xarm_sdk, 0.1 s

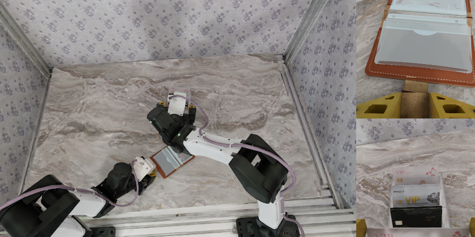R 423 -29 141, 89 -13 -44, -17 -98 -5, 84. L 219 85 14, 50 -61 -61, -77 -64 0, 20. Camera -40 -20 913, 47 -1 -88, -6 -100 -2
right.set_servo_cartesian([423.0, -29.4, 140.7, -173.9, -63.7, -15.4])
right.set_gripper_position(768)
left.set_servo_cartesian([219.4, 85.1, 14.0, 179.8, -52.6, -50.3])
left.set_gripper_position(186)

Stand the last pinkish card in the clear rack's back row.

right.set_servo_cartesian([467.9, -35.0, 135.3, -169.2, -63.6, -20.0])
right.set_gripper_position(712)
left.set_servo_cartesian([219.4, 85.1, 14.0, 180.0, -52.6, -50.5])
left.set_gripper_position(156)
